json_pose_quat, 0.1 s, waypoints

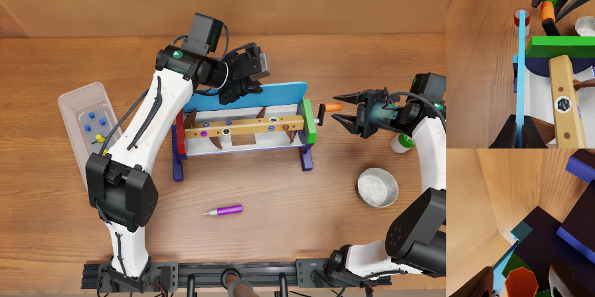R 384 -255 204, 50 67 -55, -71 -5 -70, 45. L 410 -50 257, 7 -80 -60, -100 -7 -3, 5. Camera 29 40 917, 33 -1 -94, -2 -100 1
{"right": {"position": [0.384, -0.255, 0.204], "rotation": [0.474, -0.724, 0.501, -0.018], "gripper": 0.045}, "left": {"position": [0.410, -0.050, 0.257], "rotation": [0.296, 0.649, -0.616, 0.333], "gripper": 0.005}}

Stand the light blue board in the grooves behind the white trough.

{"right": {"rotation": [0.474, -0.723, 0.502, -0.019]}, "left": {"position": [0.411, -0.048, 0.248], "rotation": [0.293, 0.652, -0.617, 0.329], "gripper": 0.000}}
